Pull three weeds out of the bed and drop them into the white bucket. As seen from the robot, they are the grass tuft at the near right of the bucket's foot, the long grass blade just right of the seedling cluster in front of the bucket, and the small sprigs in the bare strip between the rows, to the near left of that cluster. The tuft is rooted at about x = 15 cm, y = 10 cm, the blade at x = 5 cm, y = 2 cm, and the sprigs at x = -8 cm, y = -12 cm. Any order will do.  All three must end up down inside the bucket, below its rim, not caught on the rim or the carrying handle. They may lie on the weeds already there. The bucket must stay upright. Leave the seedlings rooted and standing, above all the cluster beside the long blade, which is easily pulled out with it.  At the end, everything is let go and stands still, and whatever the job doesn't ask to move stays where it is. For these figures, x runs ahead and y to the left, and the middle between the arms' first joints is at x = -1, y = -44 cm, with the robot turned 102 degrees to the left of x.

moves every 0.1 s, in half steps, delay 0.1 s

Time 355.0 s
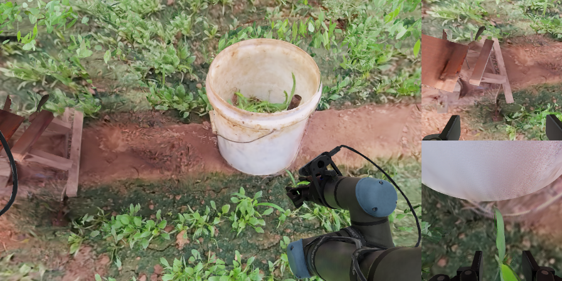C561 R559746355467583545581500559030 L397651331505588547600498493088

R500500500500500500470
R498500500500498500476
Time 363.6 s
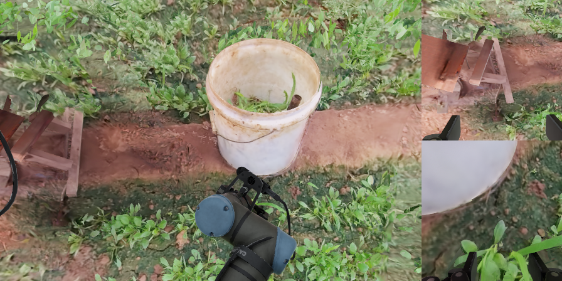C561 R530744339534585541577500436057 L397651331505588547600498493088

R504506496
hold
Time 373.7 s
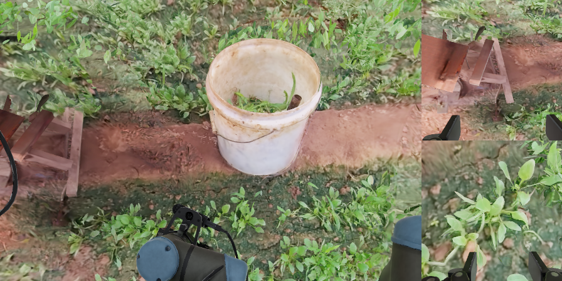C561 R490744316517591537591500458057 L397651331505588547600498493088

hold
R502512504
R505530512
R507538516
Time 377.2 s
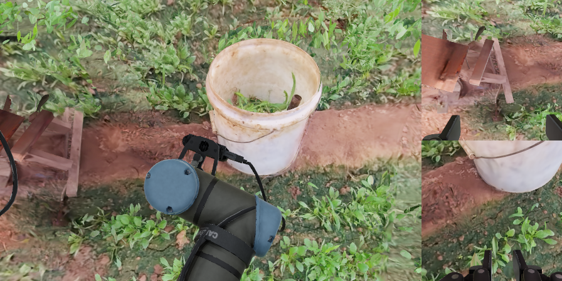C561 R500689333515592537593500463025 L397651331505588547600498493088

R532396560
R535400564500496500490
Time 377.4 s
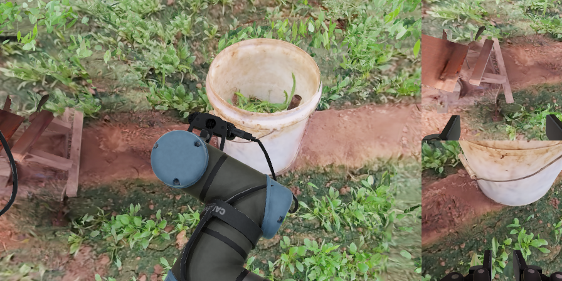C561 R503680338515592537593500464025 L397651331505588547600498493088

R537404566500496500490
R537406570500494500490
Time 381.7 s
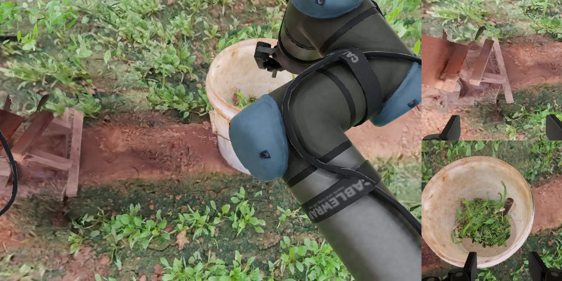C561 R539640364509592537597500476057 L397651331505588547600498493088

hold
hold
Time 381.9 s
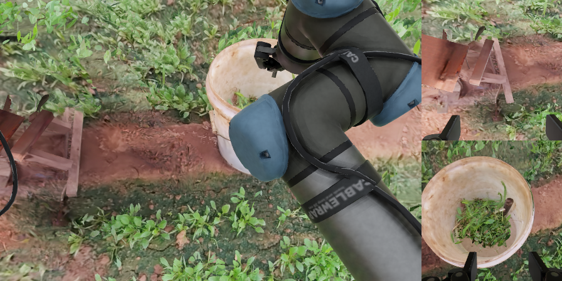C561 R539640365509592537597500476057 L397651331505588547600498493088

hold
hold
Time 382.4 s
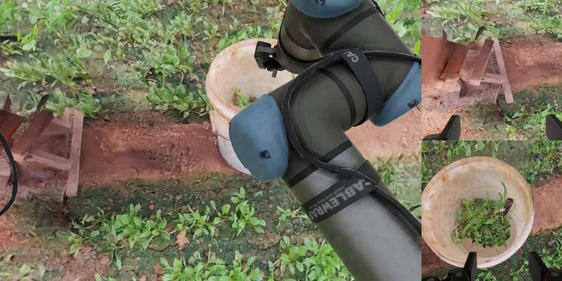C561 R539640365509592537597500476057 L397651331505588547600498493088

done
